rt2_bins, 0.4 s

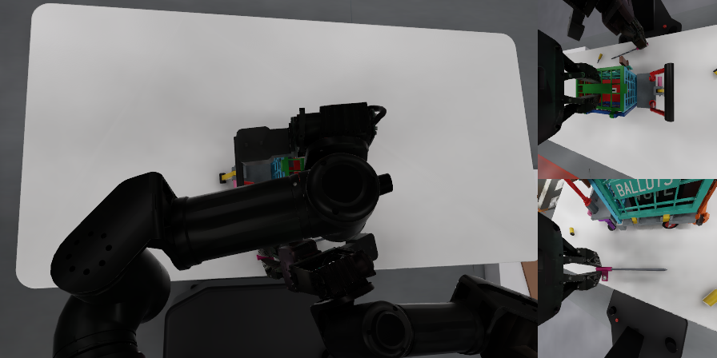R 264 63 37, 7 32 -94, -96 -24 -15, 10. L 436 -32 169, 1 -26 -96, 100 4 0, 24. Camera 300 194 843, 15 -18 -97, -3 -98 18

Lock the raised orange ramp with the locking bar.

0 114 100 159 146 110 176 255 128 128 128 128 128 128 255
